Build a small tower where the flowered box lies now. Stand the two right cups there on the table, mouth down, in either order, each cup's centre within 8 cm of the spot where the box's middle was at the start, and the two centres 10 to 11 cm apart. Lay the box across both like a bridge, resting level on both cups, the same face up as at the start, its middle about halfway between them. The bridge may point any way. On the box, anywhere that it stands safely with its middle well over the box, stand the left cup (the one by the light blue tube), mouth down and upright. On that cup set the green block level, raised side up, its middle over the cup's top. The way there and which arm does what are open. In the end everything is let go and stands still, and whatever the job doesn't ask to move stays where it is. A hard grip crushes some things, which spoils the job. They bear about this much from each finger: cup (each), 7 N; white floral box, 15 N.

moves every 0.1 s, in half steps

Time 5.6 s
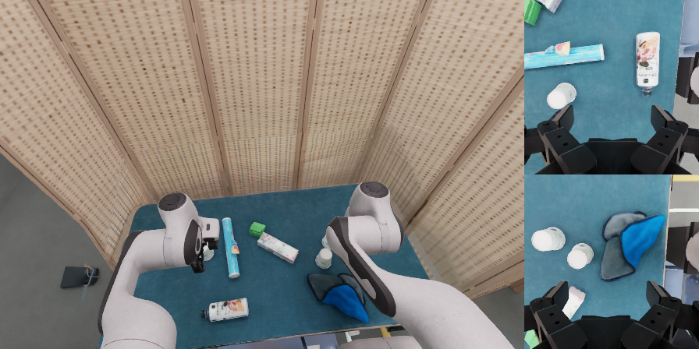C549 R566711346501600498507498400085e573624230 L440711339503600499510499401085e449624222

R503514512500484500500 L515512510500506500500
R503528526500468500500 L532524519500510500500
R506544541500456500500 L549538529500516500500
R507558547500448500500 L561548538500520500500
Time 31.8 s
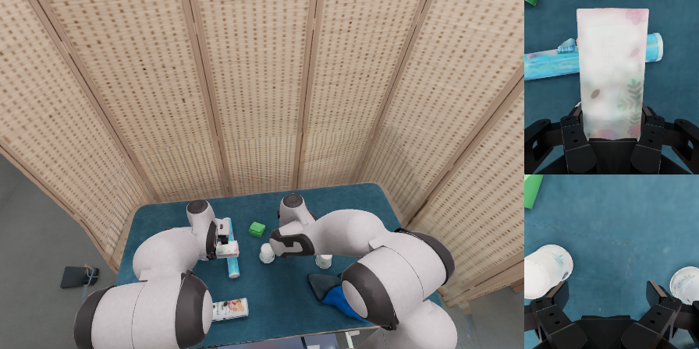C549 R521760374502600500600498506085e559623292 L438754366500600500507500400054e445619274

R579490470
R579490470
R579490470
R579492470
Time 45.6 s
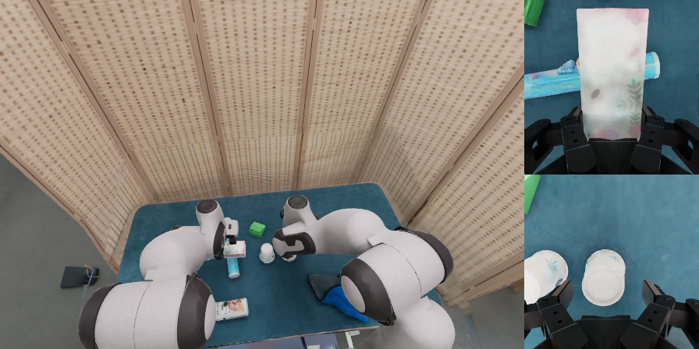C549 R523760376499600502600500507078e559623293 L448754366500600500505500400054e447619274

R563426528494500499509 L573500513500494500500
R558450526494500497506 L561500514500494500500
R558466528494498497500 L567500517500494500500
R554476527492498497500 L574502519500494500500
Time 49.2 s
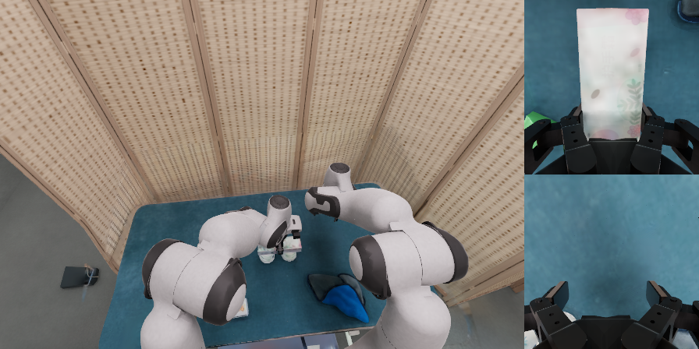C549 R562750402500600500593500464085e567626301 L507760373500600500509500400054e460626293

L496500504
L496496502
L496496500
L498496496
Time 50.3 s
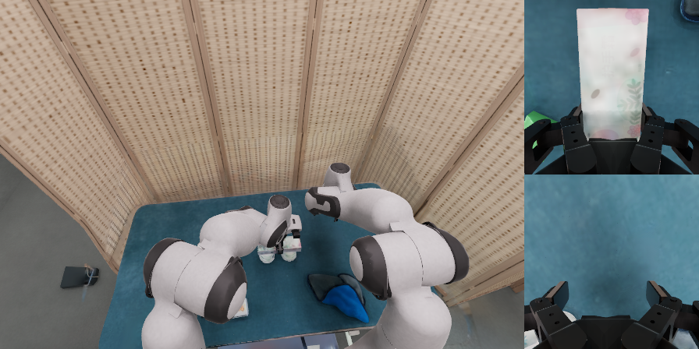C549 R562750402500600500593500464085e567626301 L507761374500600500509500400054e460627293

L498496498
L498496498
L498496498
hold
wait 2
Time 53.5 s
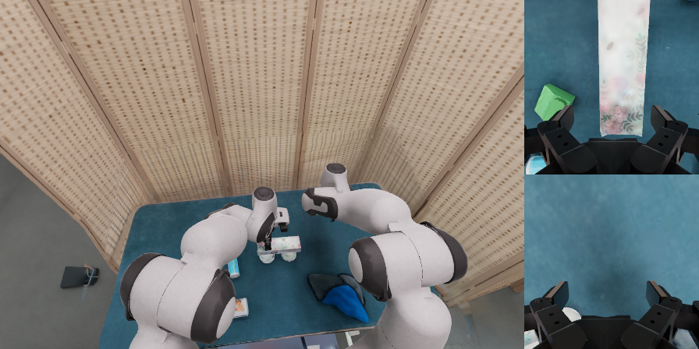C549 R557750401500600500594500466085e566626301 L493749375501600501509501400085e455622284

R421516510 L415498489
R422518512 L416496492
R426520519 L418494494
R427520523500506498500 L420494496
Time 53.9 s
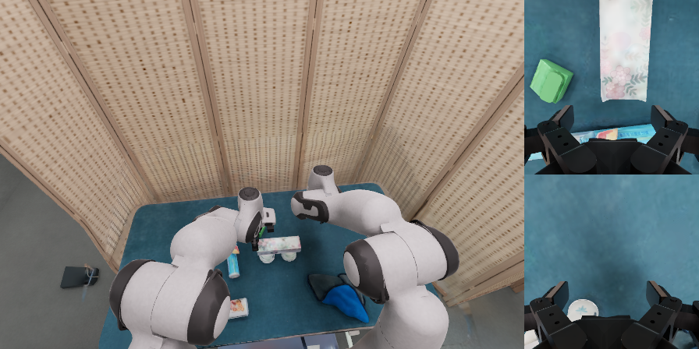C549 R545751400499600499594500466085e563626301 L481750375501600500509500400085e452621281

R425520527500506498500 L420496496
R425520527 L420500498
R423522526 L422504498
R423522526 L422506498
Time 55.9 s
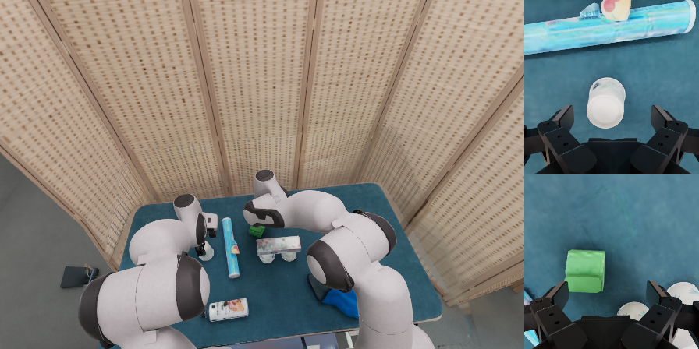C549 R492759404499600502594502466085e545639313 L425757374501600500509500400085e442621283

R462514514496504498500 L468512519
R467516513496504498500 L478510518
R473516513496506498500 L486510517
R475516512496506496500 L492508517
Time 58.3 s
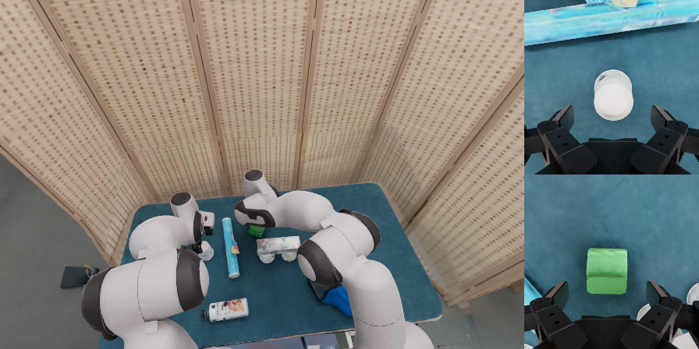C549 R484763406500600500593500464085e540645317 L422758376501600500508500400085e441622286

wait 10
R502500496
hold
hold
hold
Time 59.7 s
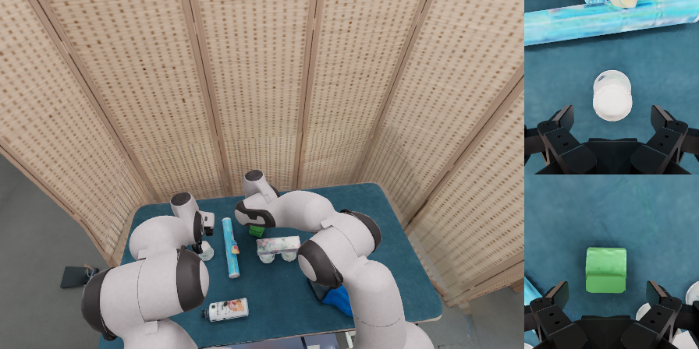C549 R484763406500600500593500464085e540644317 L422758376501600500509500400085e441622286

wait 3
R498520502
R498540504500504500500
R495560506
R493576511
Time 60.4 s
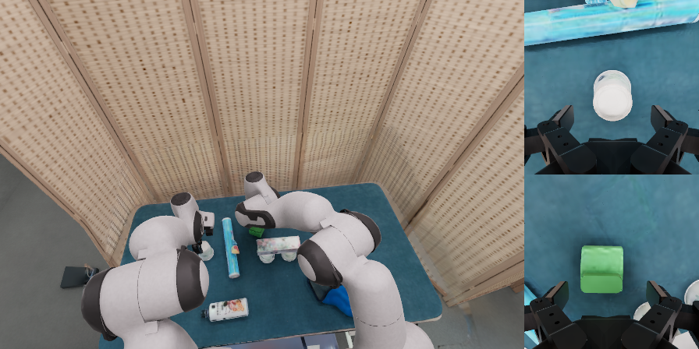C549 R485766404501600498593499463085e540645317 L422758376501600500509500400085e441622286

R488586517
R486590519504504502500
R484586521504504502500
R481580524504504502500
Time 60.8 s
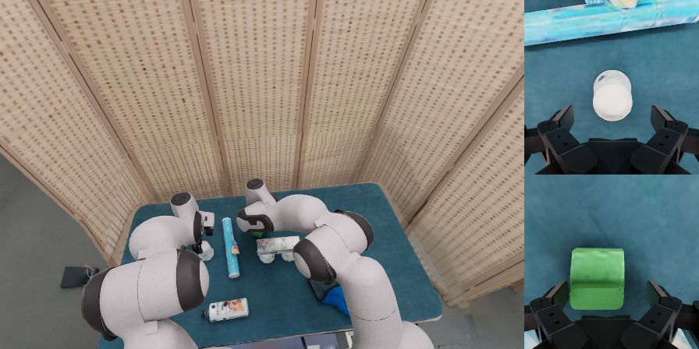C549 R485776404501600498593498463085e538649320 L422758376501600500509500400085e441623287

R481558526506504503500 L500524500
R483540526506504503500 L500548500
R487532525 L498572502
R490524523 L498588504
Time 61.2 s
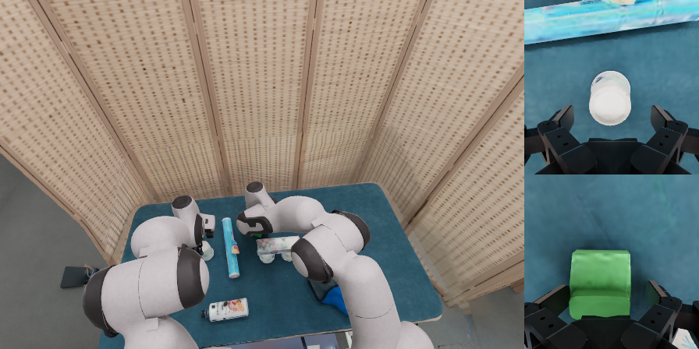C549 R484780404500600498593499463085e537652322 L422762375500600500509500400085e440623288

R490522523504504500463 L497574508500500500472
R490522523504504500463 L497550510500500500472
R492522521502502500467 L497528512500500500475
R494520516502500500477 L497512514500500500485
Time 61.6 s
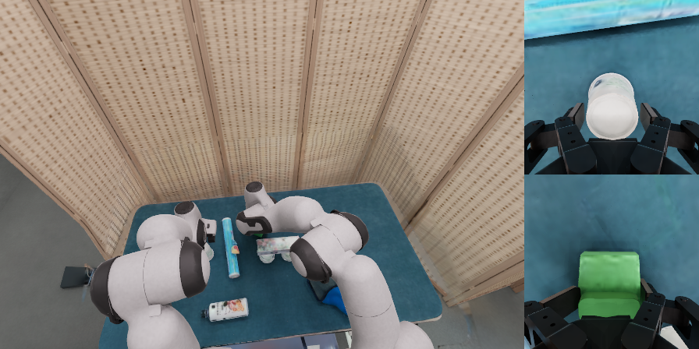C549 R483780406500600499592500462063e537653322 L422769374500600499509499400059e440626293

R497518512502500500485 L497508514502500500495
R497518508500500500486 L497506514
R497518506500500500486 L497508514
R497518506 L499508510
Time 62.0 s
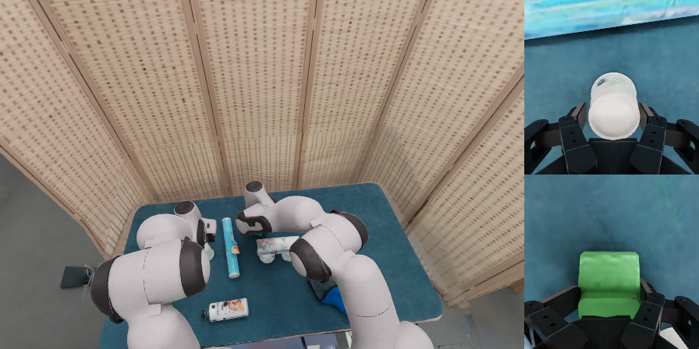C549 R483780406500600500592500462063e537653323 L422769375500600500509500400057e440626294

R499518506 L499508508
R500518504 L500506504
R500518504
R500518504
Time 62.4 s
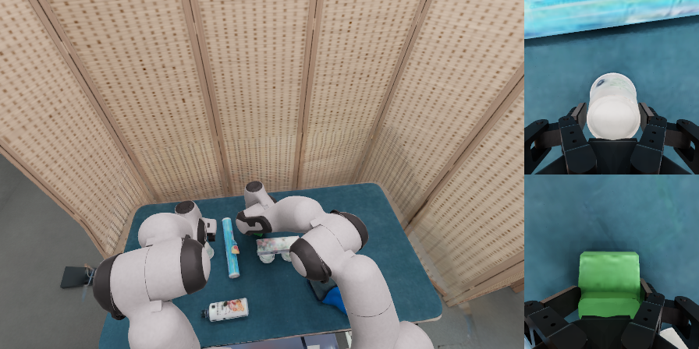C549 R483780406500600500592500462063e537653323 L422770376500600500509500400057e439627295

R500518504 L500504498
R500518504 L500510498
R500496504 L500516498
R500476504 L500522498
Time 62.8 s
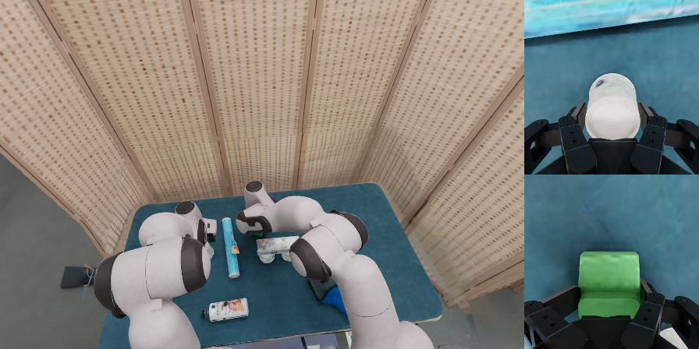C549 R483780406500600500592500462062e537653322 L422772376500600500509500400057e439627296

R500446504 L500522498
R500416502 L500520498
R502398496 L500518498
R505380488 L500518498
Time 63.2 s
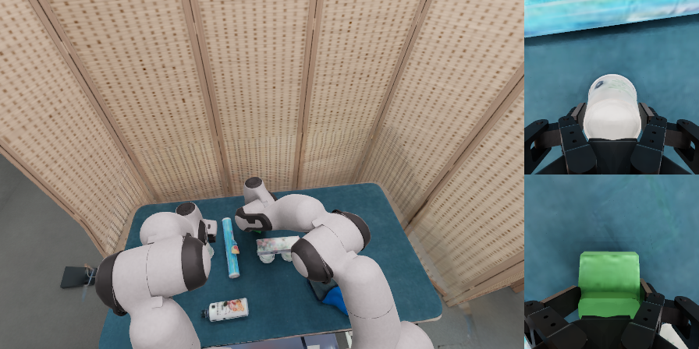C549 R482773409499600501592501461062e538651321 L422773376500600500509500400057e439628297

R508374485 L500518498
R510380481 L500518498
R510392479 L500488498
R510402477 L500458498
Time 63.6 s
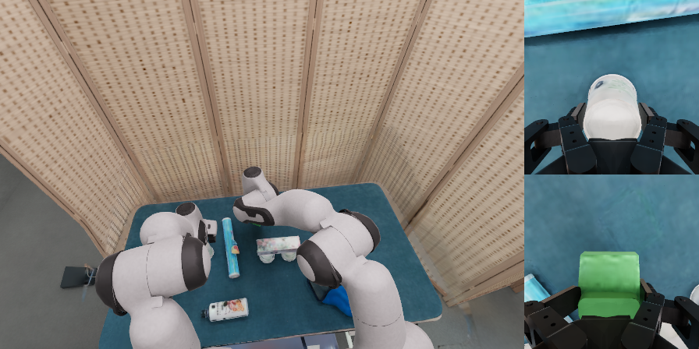C549 R482758409499600502592501461062e540644317 L422773377500600501509501400057e439628297

R508432477 L500448498
R508456479 L501442494
R506474479 L501446488
R506484479 L502454484
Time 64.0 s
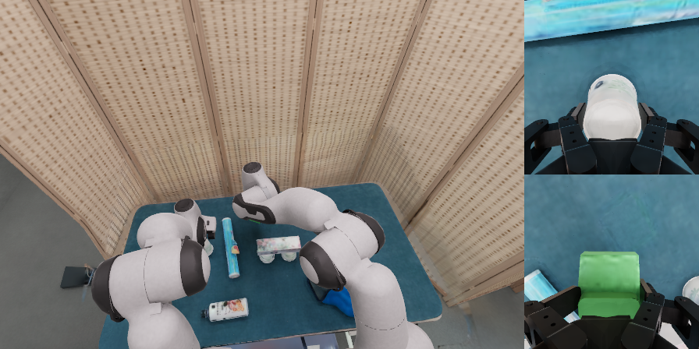C549 R482753409499600502592501461062e541642315 L422767378500600502509502400057e440626294

R506484479 L502462482
R506484480 L502466480
R504484482 L500468480
R503484486 L500470480
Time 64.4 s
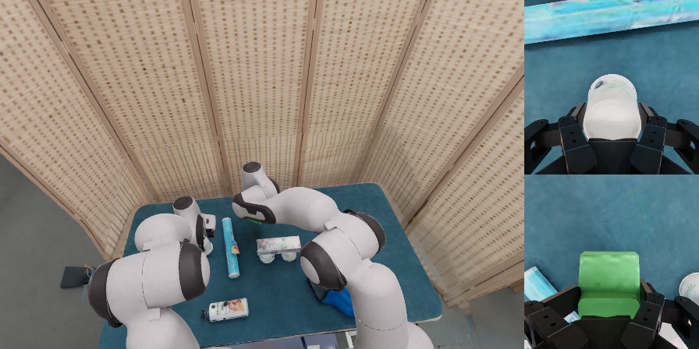C549 R483752407500600500592500462062e542642315 L422764378500600502509502400057e440625292

R503488490 L500476480
R505494492 L500480480
R505502494 L500484480
R502504496 L500486480
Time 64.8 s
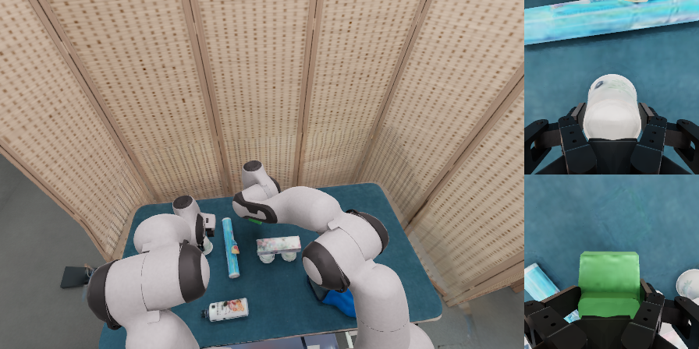C549 R483750406500600499592500461062e543640314 L422763378500600502509502400057e440624291

R500506500 L500486480
L500486482
R498502504 L497490486
R497500506 L497494490
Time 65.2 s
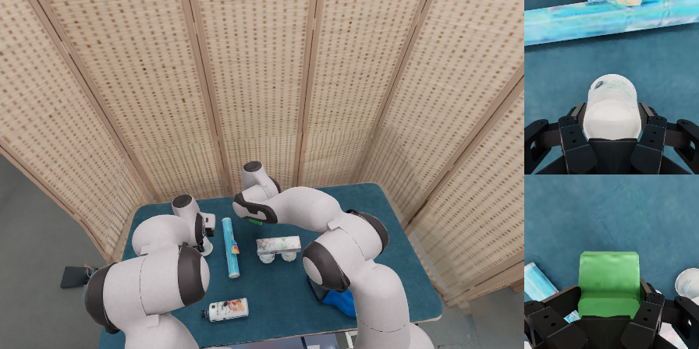C549 R484751406500600499592500461062e543640314 L422761377501600501509500400057e440624289

R497500506 L497500492
R497500506 L496502496
R497500506 L496504500
R497500506 L496502502
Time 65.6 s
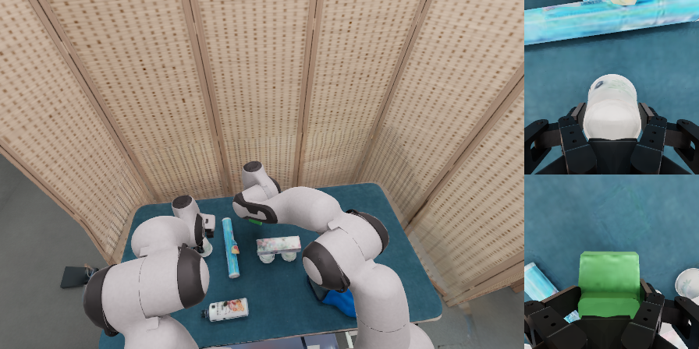C549 R484751406500600499592500461062e543640314 L422761376500600500509500400057e441623288

R497500506 L498502504
R497500506 L498502504
R497500506 L500502504
R498500504 L500502504
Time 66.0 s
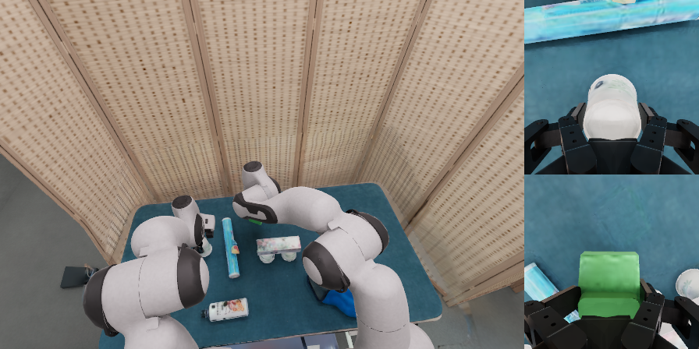C549 R483751406500600499592500461062e543640314 L422761375500600500509500400057e441623288

L500502504
L500502504
L500502504
L500502504
L500502504
L500502504
L500502504
L500502504
L500502504
R524486500 L514476503
R546468499 L526452503
R585442496 L556420500
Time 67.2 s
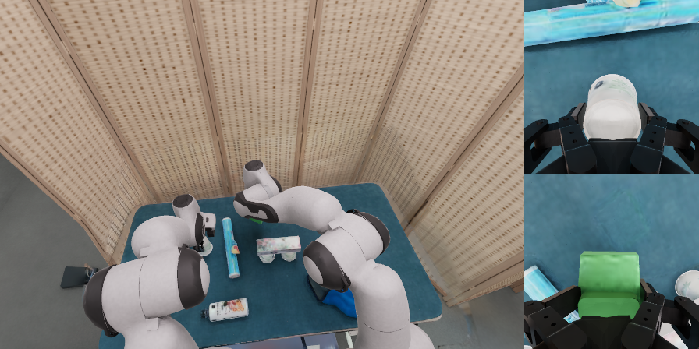C549 R485749408499600500592501461062e544639313 L423759377500600501509501400057e441623287

R616418487 L583392494
R639404476 L610382487
R648396465 L626384482
R635408457494496497490 L613410479
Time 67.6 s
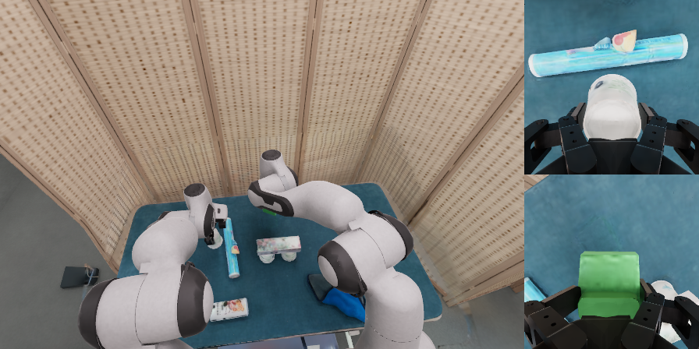C549 R503737411500600502592501460062e552633308 L439744378500600502509502400057e445619277

R615424451494496499490 L591434477
R589444453494496499490 L562458478
R577460453494496501490 L556474479
R573470455492496501490 L560482480
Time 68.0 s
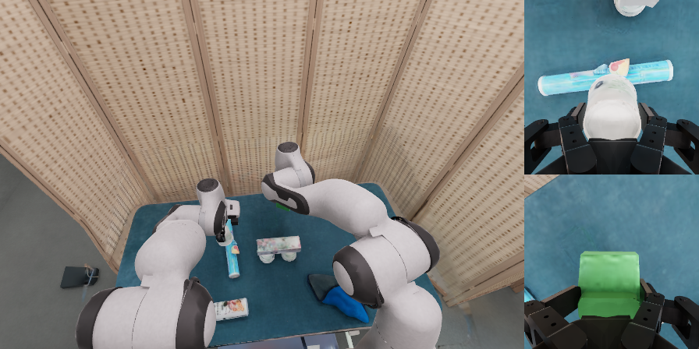C549 R516727409501600503592500460062e557627301 L450738377500600502509502400057e447618272

R576474459492496501490 L570486481
R580476462492498501490 L578488482
R582480462494498503490 L582488484
R582482462494498503490 L582488484
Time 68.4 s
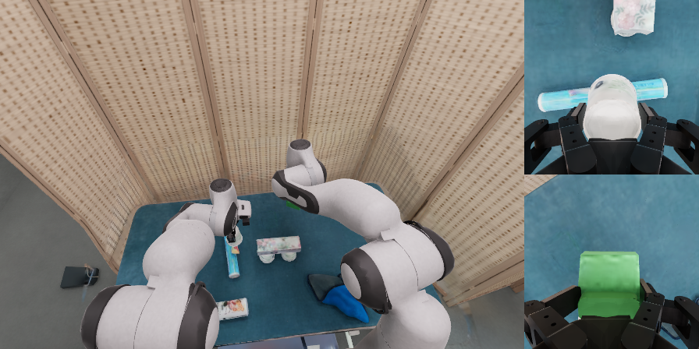C549 R528724408502600503592499460062e561625297 L461738377500600502509502400057e449618272

R582488460494496503490 L580490486
R580490460493496505490 L578492486
R578494460493496505490 L578494488494500499500
R578496462493498505490 L580496488494500499500
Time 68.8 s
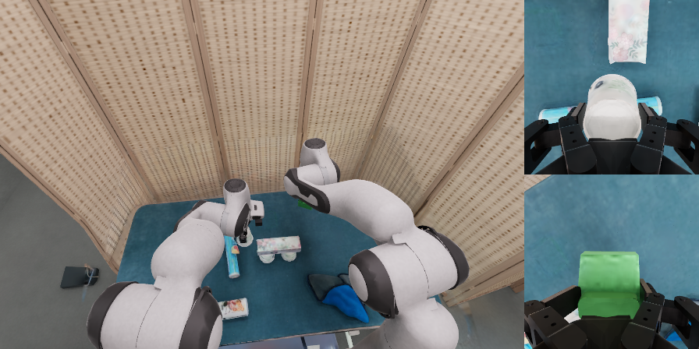C549 R540723407502600502592499461062e564623294 L472737376500600503509503400057e451618272

R576498463493498505490 L579496490494500499500
R576498465495498506490 L581498492494500499500
R574498465495498506490 L579498492494500499500
R574498465495498506490 L579500492494500499500
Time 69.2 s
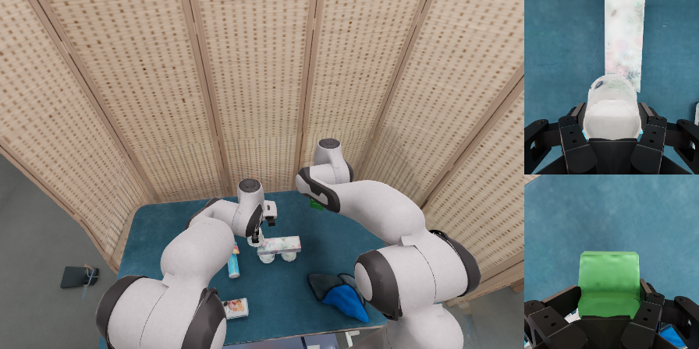C549 R552723406503600501592498460062e567622293 L484737375500600503509503400057e452619273

R570498467495496508490 L579500492494500499500
R565498468497496508490 L579500492494500501500
R541498470497496508490 L579500492494500501500
R519498472497498506490 L575500493494500501500
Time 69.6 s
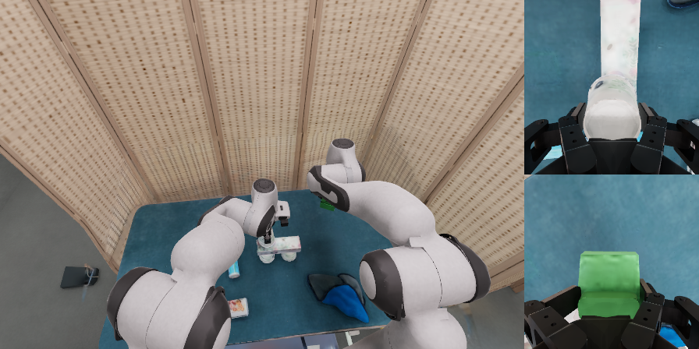C549 R563723405503600501592498460062e569621291 L496737375501600503509503400057e454619276

R501498474497498506490 L555500495494500501500
R492500475497498506490 L545504494494500501500
R492500477497496506490 L539508496494500501500
R492500477497496506490 L537510494494500501500
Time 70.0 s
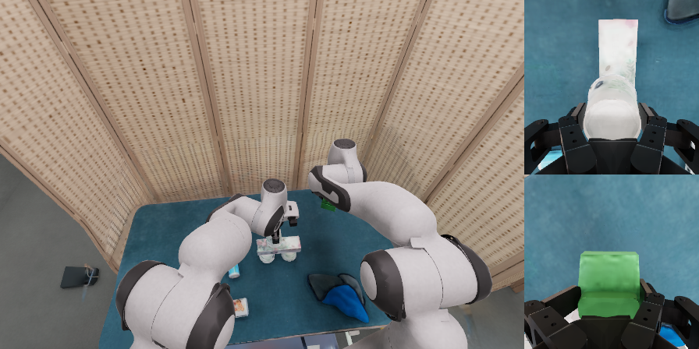C549 R563723404502600500592498461062e569621291 L503738375501600502509502400057e456620278

R494498479497498506490 L533508493
R496498483 L525512494
R497498490 L517514496
R501498494 L511516495
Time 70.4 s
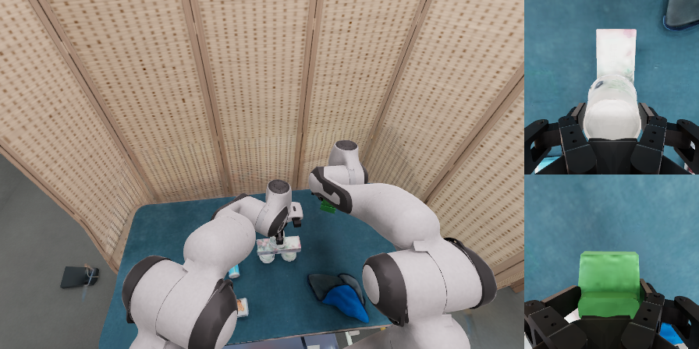C549 R562723402500600500592500462062e569621289 L506740374501600501509501400057e457621281

L509518495
L510518497
L510518497
L510512499
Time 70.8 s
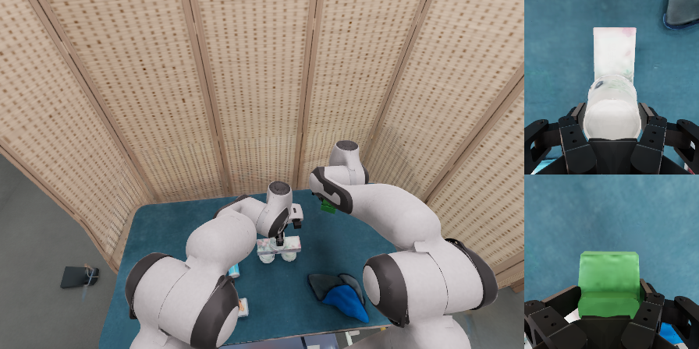C549 R562722402500600500592500461062e569620288 L507742374500600500509500400057e457622282

L510506499
L508502499
L508500499
L508498499
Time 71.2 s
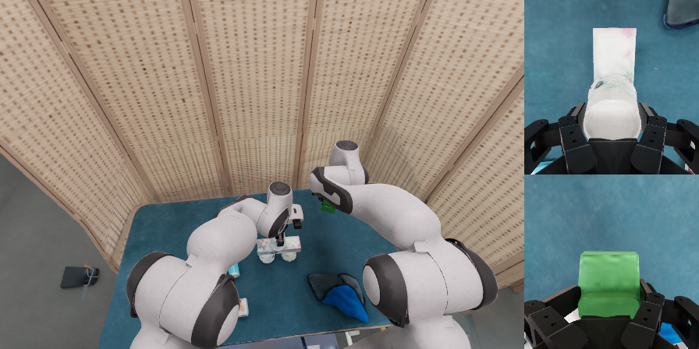C549 R562723402500600500592500462062e569620288 L507743374500600500509500400057e457622283

R500500504 L508500499
R500500504 L504500500
R500500504
R500500504
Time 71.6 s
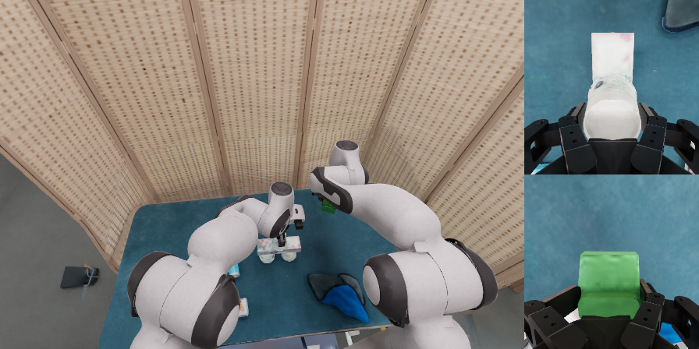C549 R562723402500600500592500462062e569620288 L508743374500600500509500400057e458622283

R500500504 L496500502
R500500504
R500500504
R500500504
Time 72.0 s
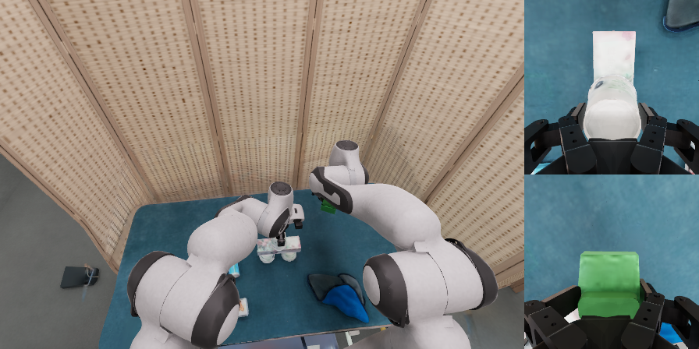C549 R562722402500600500592500462062e569620288 L508743374500600500509500400057e458622283

R500500504
R500502504
hold
hold
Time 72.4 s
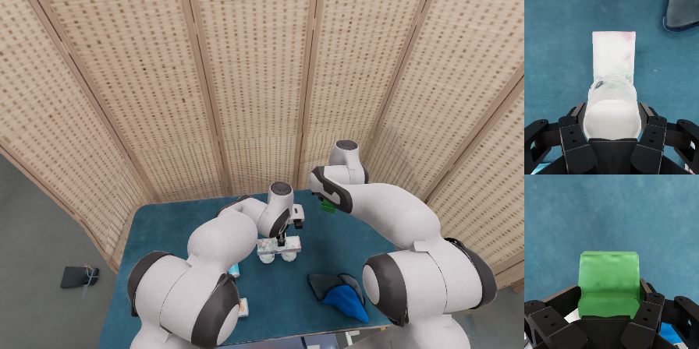C549 R562723402500600500592500462062e569621289 L508743374500600500509500400057e458622283

hold
hold
hold
hold
L498500500500500500528
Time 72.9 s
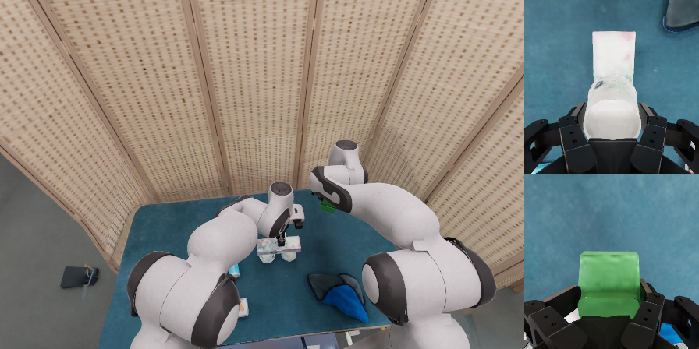C549 R562723402500600499592500462062e569621289 L508743374500600500509500400059e458622283

L498500500500500500528
L500500500500502500525
L500500498500502500516
L500500498500502500507
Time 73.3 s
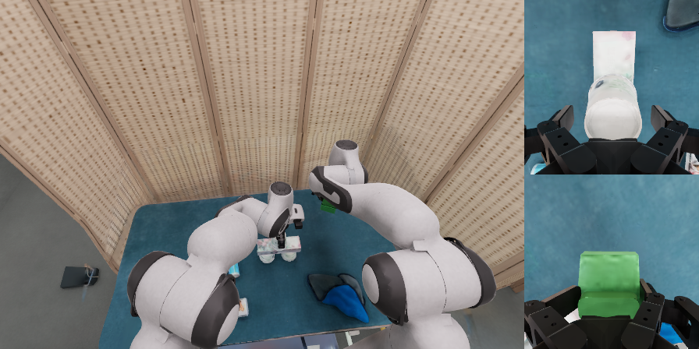C549 R562723402500600499592500462062e569621289 L508743374500600500509500400085e458622283

hold
hold
hold
hold
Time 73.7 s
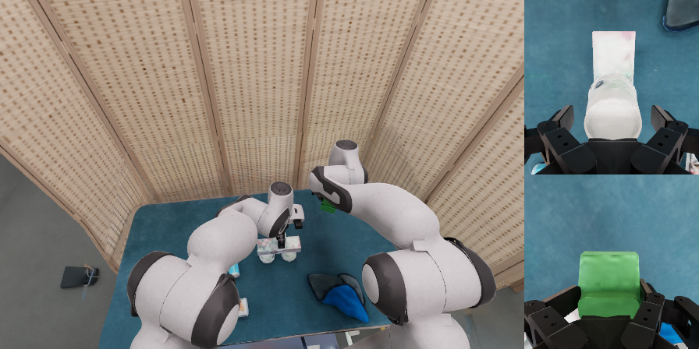C549 R562723402500600499592500462062e569621289 L508743374500600500509500400085e457622283

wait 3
L500472500
L498446500
L484420496
L469404493
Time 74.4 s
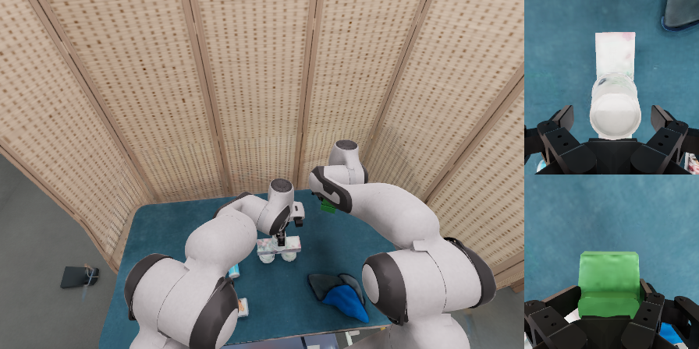C549 R562723402500600499592500462062e569621289 L507737375500600501508501400085e457621281

L457400488
R489500493 L439410482
R475500485 L428424479
R466500479 L418436478
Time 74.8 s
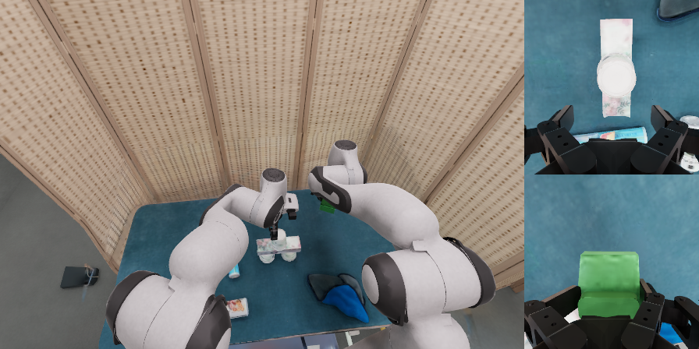C549 R561723402500600499592500461062e569621289 L499724375499600501507501400085e454619272

R470500479 L438458478
R467500473 L436462474
R465498468 L435460471
R461498464 L429454469
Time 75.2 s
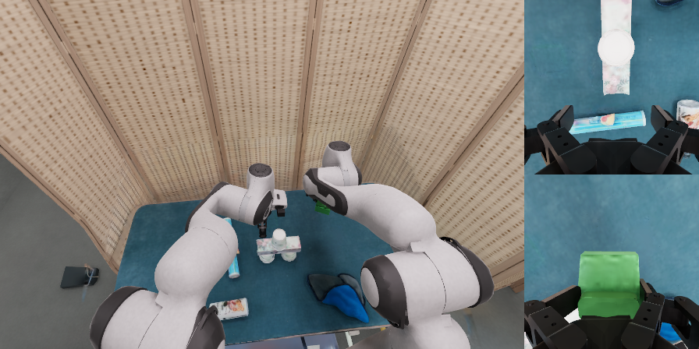C549 R555723401500600499592500461062e568620288 L489719374498600501508501400085e452617266

R452498457 L425454470
R444498452 L427458471
R439498448 L429468471
R437498447 L431476469
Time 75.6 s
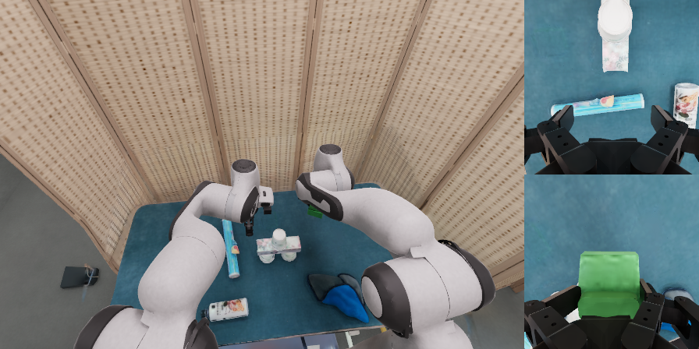C549 R546723396500600498592500461062e567620286 L477713372498600501508501400085e450617260

R437498447 L431486469499498494500
R439500450 L431492469499498494500
R441500450 L429496471498498496500
R440500452 L429498471
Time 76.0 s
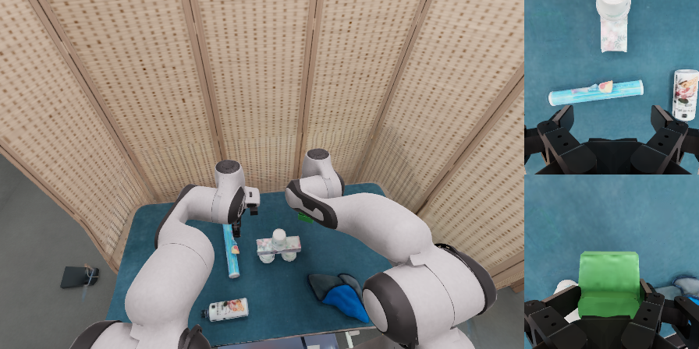C549 R536723390500600498592499462062e566619282 L466712371498600501508501400085e449617256

R440500452 L428498473
R440500454 L426498473
R440500454 L426496473
R440500454 L424496472
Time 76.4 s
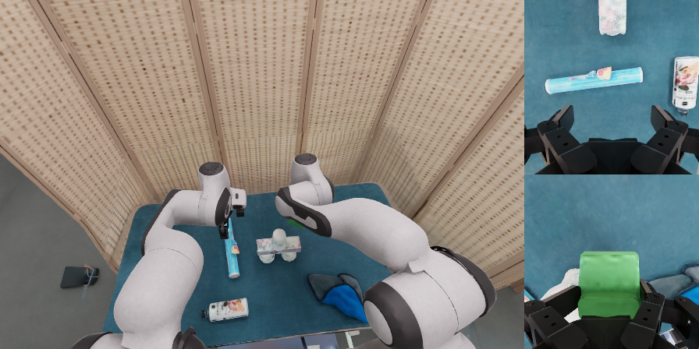C549 R526722384500600498592499462062e565618280 L455712369499600500509501400085e448617253

R440502454 L428496473
R440502454 L430496475
R440502456 L454498477
R442502458 L474498481
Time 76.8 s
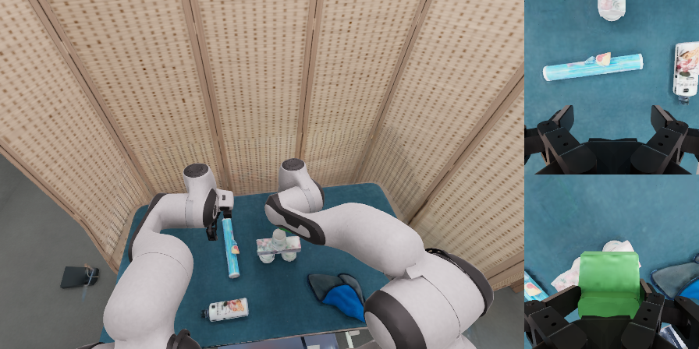C549 R516722378501600498592498462062e564618278 L446712368499600501509501400085e447617251

R459502468 L490498483
R467508473 L497498486
R474512477 L497498486
R476516480 L497498486
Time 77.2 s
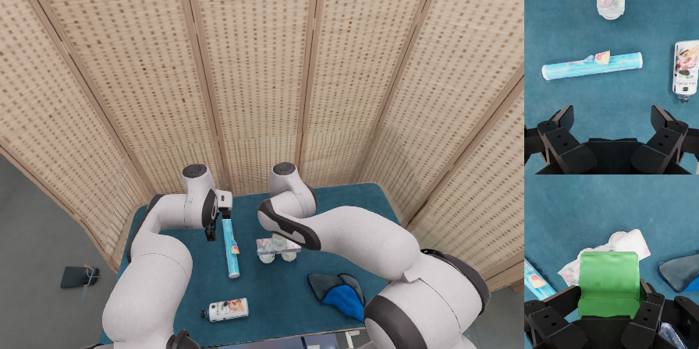C549 R510723375501600497592498462062e563618277 L446712367499600500509500400085e447617251

R480516482506500503490 L497496488
R485520488506500503490 L499496490
R491524493506500503490 L499498494
R494526497506500503490
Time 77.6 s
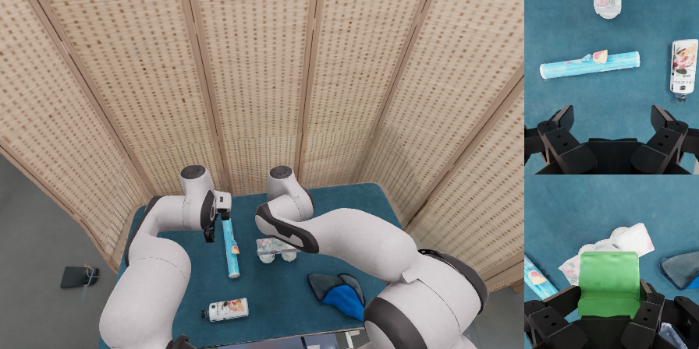C549 R508725373501600497592498462062e563618277 L445711365500600500509500400085e447617249

R494528499506500503490
R494530499506500503490 L504502502
R492530501506500503490 L504502502
R494524501506500503490
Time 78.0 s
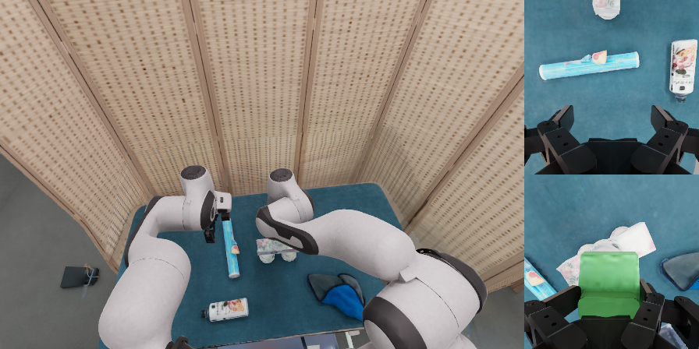C549 R508727372501600497592498462062e563618277 L445711365500600500508500400085e447617249

R494518503506500503490
R494514503506500503490
R494512503506500503490
R494512503
